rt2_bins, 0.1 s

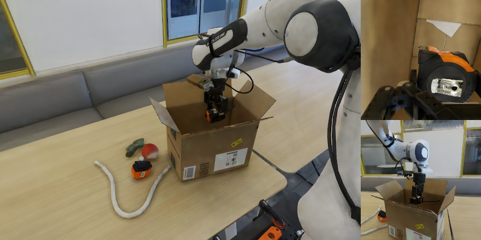R 556 -112 255, -17 9 -98, 98 -12 -18, 70. Camera -30 429 790, 69 -44 -58, -53 -85 0

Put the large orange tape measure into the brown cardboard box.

0 128 128 118 128 128 128 163
